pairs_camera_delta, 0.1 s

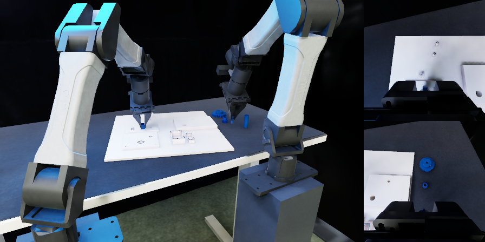R 183 -16 873, -9 63 77, 98 -8 18, 9. L -140 15 864, -8 62 78, 99 -6 15, 10. Camera 344, -1 -94 -35

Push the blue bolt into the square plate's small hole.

R: position x=-3 y=-16 z=+5 rotation rx=+3.8 ry=-0.4 rz=+1.0 grip=-9 | L: position x=-1 y=+16 z=-6 rotation rx=-1.7 ry=+0.3 rz=+0.4 grip=-10
